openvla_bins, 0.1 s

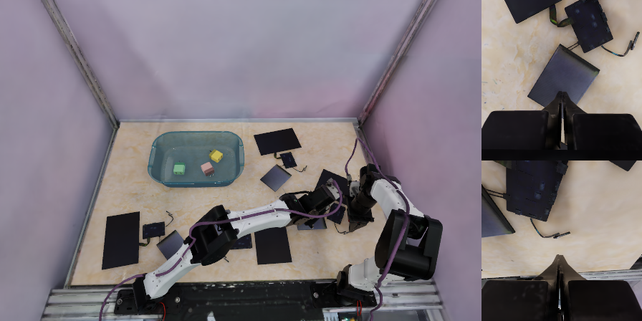R 387 233 941, -2 57 82, 99 10 -5, 0. L 252 197 964, 51 10 85, 61 66 -44, 0. Camera 949, 2 -57 -82

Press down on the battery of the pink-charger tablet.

128 129 129 128 128 128 0 127 130 131 128 128 129 0
